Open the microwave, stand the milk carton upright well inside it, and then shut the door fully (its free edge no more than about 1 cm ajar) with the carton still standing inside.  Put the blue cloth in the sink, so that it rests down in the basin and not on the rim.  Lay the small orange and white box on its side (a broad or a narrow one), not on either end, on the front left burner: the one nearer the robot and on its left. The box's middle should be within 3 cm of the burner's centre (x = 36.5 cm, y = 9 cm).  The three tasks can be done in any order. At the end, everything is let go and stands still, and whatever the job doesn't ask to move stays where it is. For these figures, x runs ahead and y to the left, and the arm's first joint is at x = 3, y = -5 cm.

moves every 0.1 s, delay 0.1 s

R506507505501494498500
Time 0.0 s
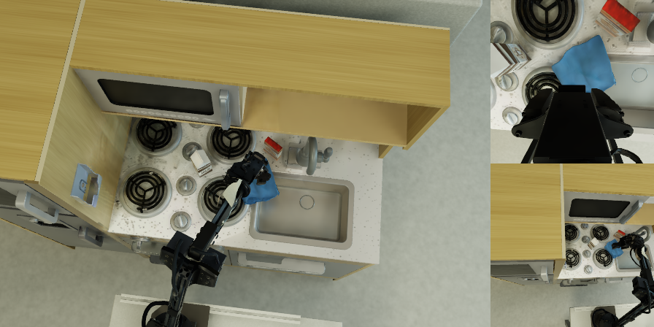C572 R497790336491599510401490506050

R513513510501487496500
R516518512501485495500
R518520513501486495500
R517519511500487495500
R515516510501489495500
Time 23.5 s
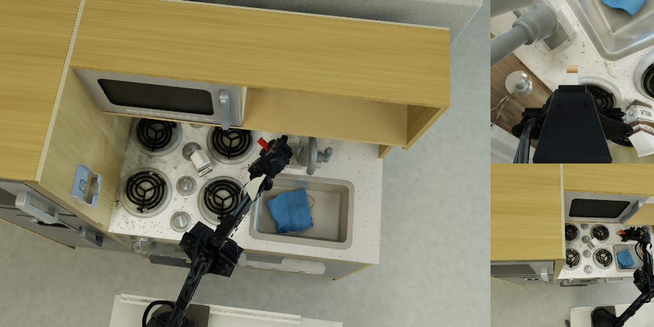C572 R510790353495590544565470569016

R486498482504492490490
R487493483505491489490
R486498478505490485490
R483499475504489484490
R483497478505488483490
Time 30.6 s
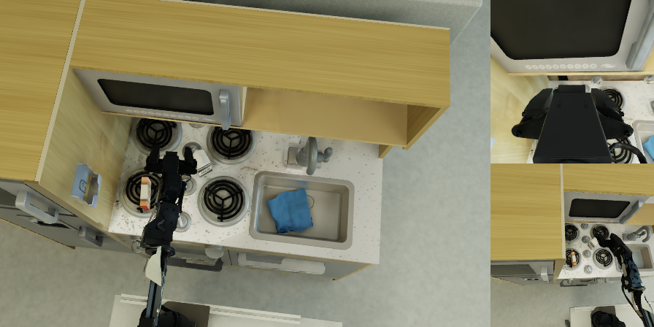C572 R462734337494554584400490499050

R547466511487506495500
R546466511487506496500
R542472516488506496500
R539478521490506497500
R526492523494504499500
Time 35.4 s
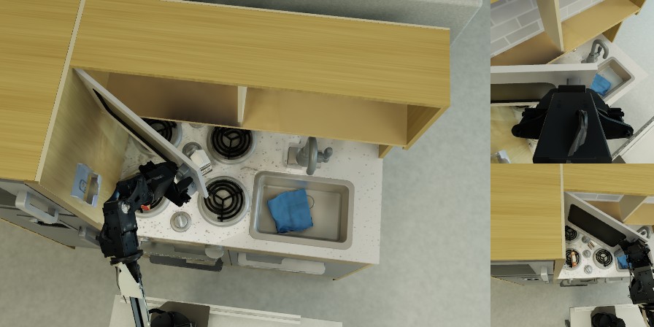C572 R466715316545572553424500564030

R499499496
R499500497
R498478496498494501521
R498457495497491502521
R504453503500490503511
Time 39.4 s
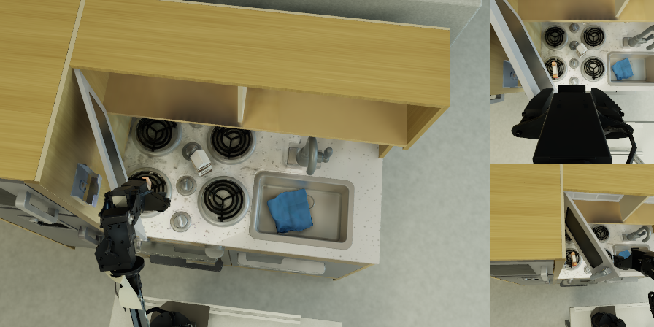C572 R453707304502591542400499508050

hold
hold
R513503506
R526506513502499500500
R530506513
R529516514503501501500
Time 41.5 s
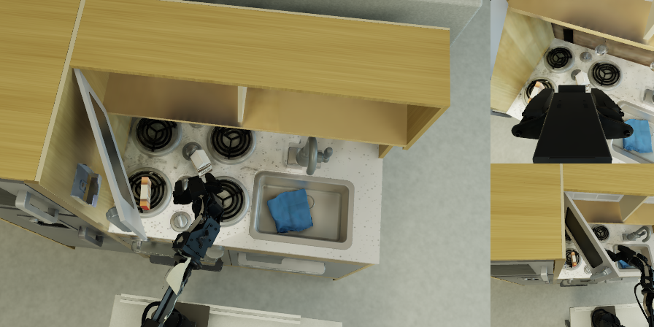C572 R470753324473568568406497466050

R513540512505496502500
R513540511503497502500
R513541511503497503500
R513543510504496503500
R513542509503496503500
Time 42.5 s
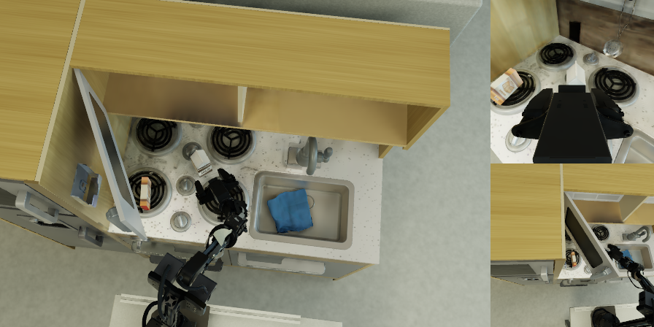C572 R475786334455553572415500447050

R500516511
R498516510
R497514509500499500500
R497512508
R498510507
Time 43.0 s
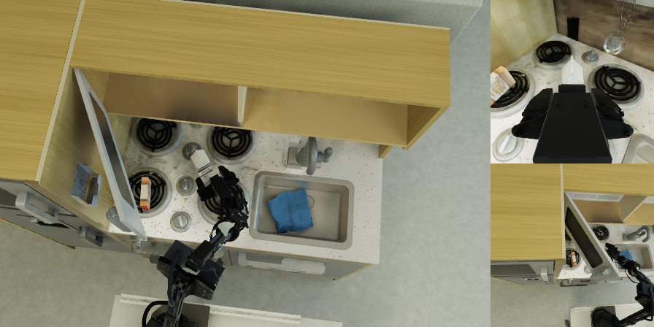C572 R475790338455551573415500448050

R498510506
R499509507
R499510506
R500509505
R501507503
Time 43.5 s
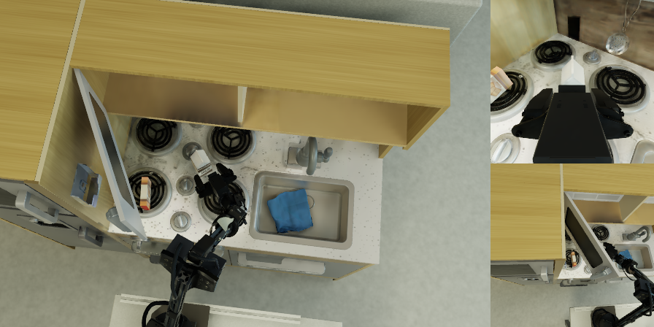C572 R473793341454550573415500447050

R502505503
R503504502
R502504502
R502504501
R503504502
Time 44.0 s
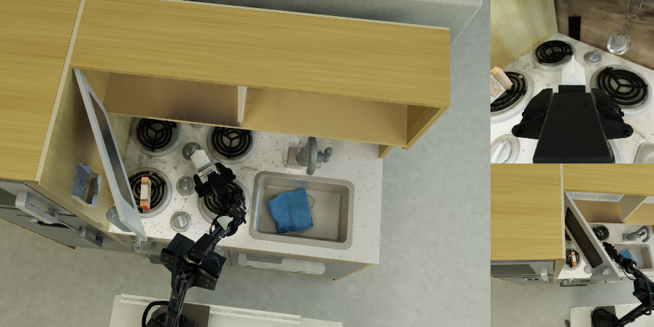C572 R473793341454551573415500447050

R502504501
R501503500
hold
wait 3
R497502507
R492506514
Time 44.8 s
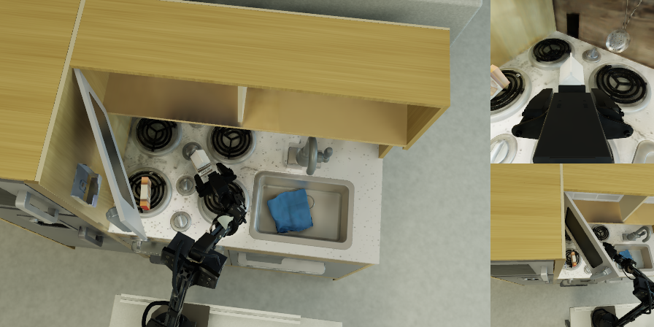C572 R473794342456551574414501448050

R487510517
R485512517
R488510512
R491508507
R495504503500499500460
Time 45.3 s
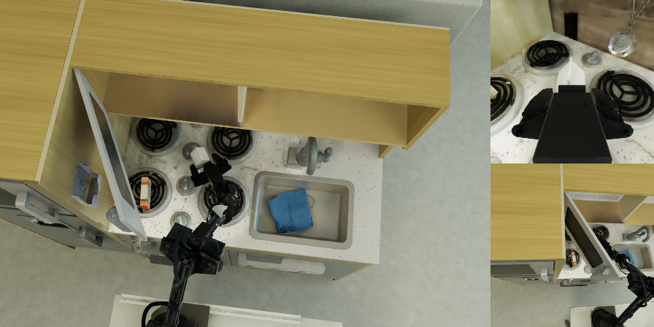C572 R469798349455551573415500448050

R497501501500499500460
R499500500500500500462
R500500500500500500462
R499500500500500500462
R499485498
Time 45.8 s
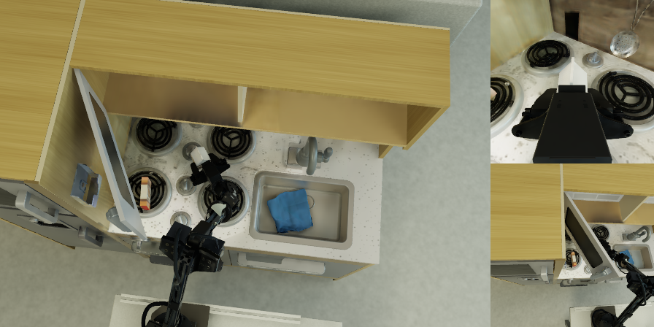C572 R469798350455551573415500448039

R499471496
R499456495
R500446495
R501442494503502499490
R501440493503504499490
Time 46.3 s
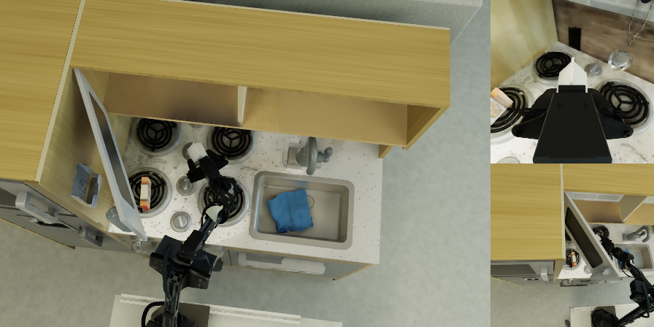C572 R468782347455553572415499448039

R501439495503507499490
R500439497504510499490
R498438498504511498490
R497438497504511498490
R496437498504510498490
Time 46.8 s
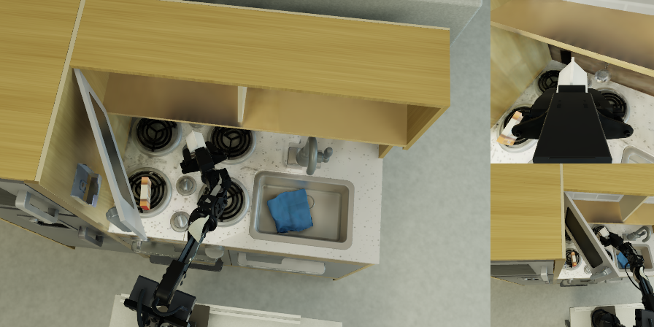C572 R469761345468555577407497463039

R496436498504510499490
R497436498505511498490
R497437498505511498490
R496458498504506499490
R494481497503500499490
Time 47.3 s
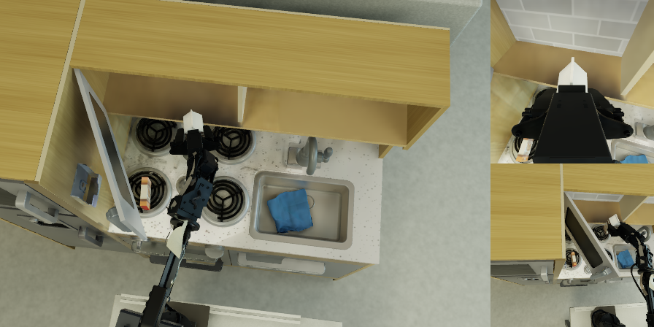C572 R469733346486553584401501484039

R497495497
R499496497
R500496497
R500496497
R499496498
R499497498
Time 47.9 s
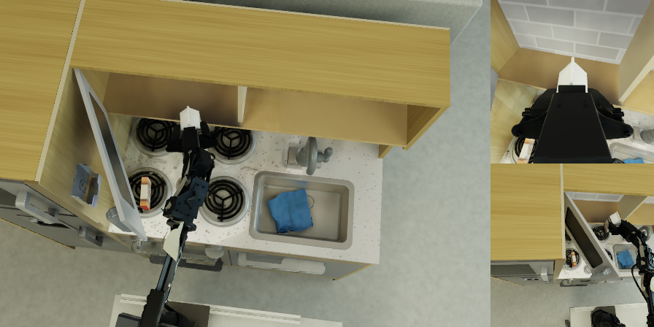C572 R468732346486552584401501483039

hold
hold
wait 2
R502501515
R503503530
R503508534
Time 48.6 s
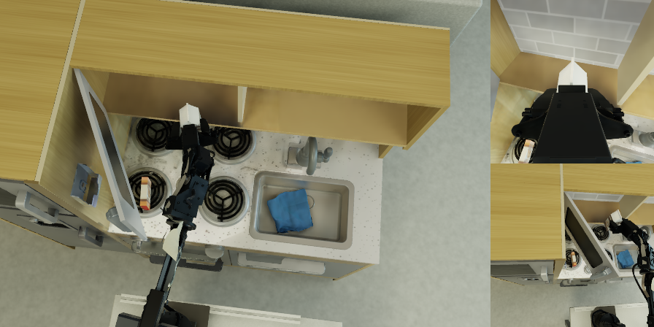C572 R469729348486550585401502483039

R503515536
R504514538
R503513535
R503515535
R504515538
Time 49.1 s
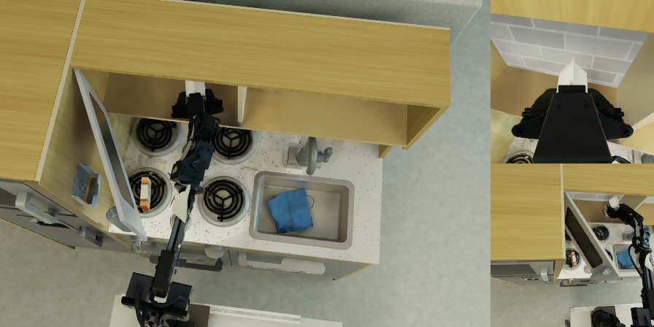C572 R471730366486550586401502483039

R503515532
R502523519
R501526510
R500520505
R501514503
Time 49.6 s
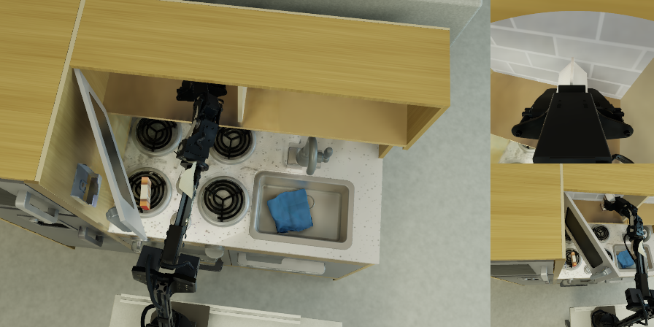C572 R472736374486552584401501483039

R500510503500500500514
R500506502500500500512
R501506502500500500510
R501506502
R501507502
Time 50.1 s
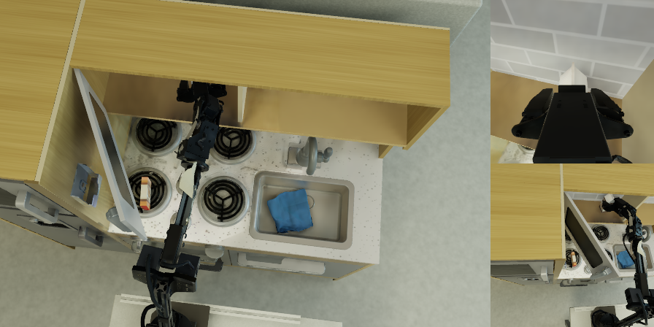C572 R472736375485551585402501482049

R501506502
R500505501
R503500486
R504494472
R506486471
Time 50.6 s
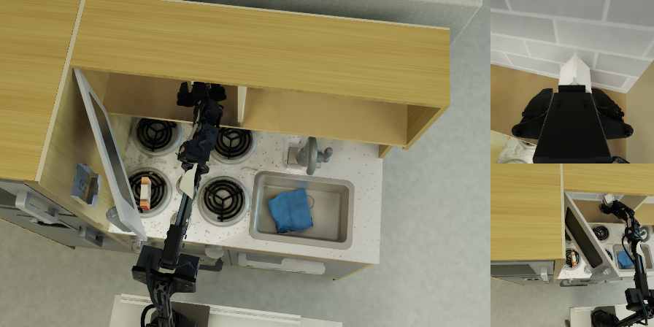C572 R471741372484554583402500481049

R508475470503502499500
R509475467503502499500
R509477466
R507480477
R507471473
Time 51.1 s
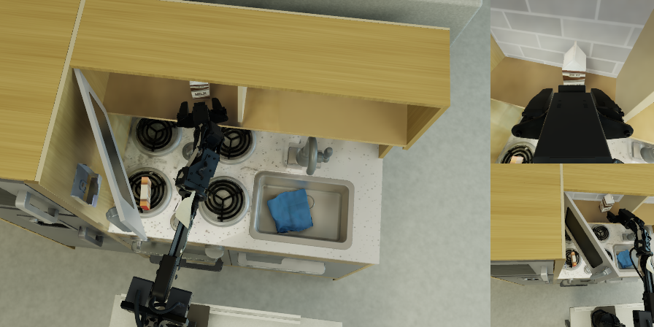C572 R473732358486551585401501483049

R507461464
R507468473
R507483488
R503495496
R502497497
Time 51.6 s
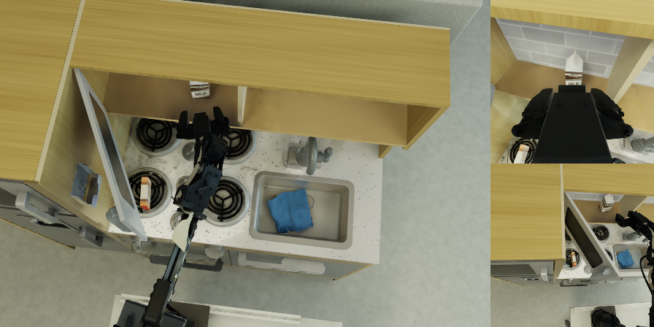C572 R474723350485550585402502482049

R502498497
R502499498
R501498498
R500499498
hold
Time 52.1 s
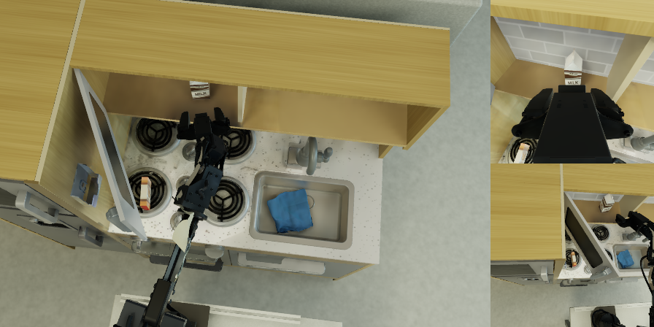C572 R475723349485551585402501482049

R500498499
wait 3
R488487485494501500460
R476475470489502499460
R469463464490501498465
R462460463491500498485
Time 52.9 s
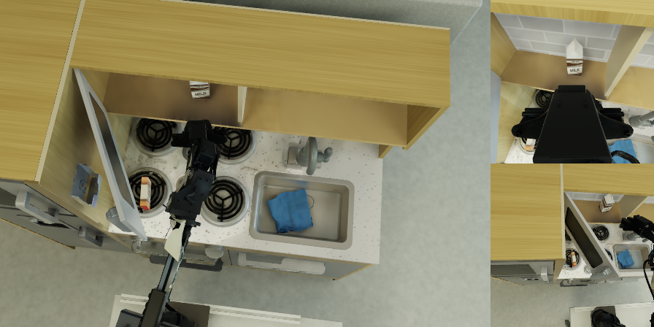C572 R472719341489563577401498488008

R462463464490500498500
R461465465490499498500
R463471471492497499500
R466477476494496499500
R470480478494498499500
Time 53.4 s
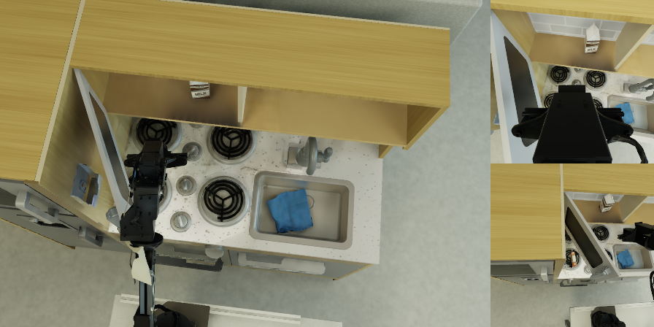C572 R457703323495577563400499493000

R466486480494498499500
R462491483494497500500
R460496485493495500500
R458500487494495499500
R456505488494495499500
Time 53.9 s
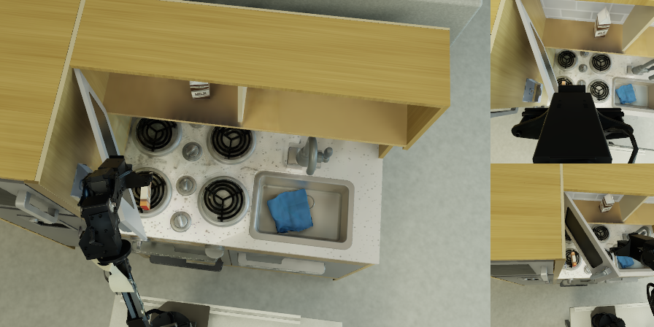C572 R443696311498584554400499498000

R458506488494495499500
R469515492496495499500
R478526496498495499500
R495527502500497499500
R510520504
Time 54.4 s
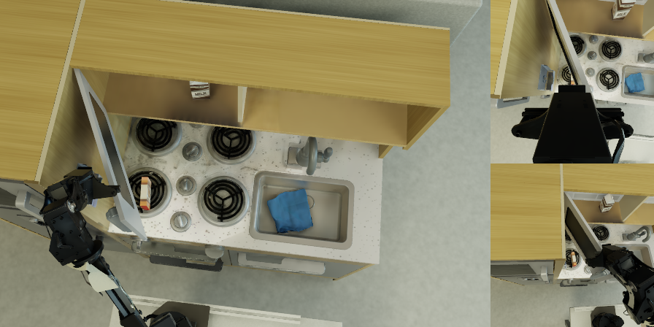C572 R432704308499588547400501496000

R524509510502500501500
R533501515503503501500
R538499519503506501500
R539500523503506500500
R538500526503507500500
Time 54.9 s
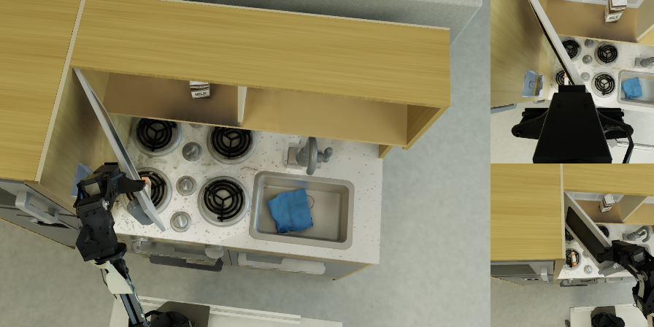C572 R443707313498587550400499496000

R537501528503507500500
R534504532503506499500
R532506534502506499500
R530506534502506500500
R528508537504505499500
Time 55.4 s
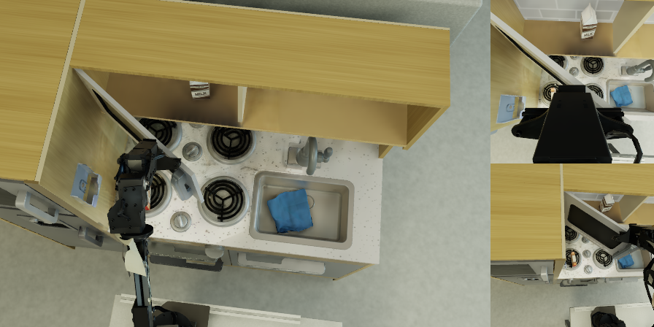C572 R459707326502583555400499505000

R525509539505505499500
R523510538505504499500
R520510539507503499500
R517510541508503499500
R514509537507503499500
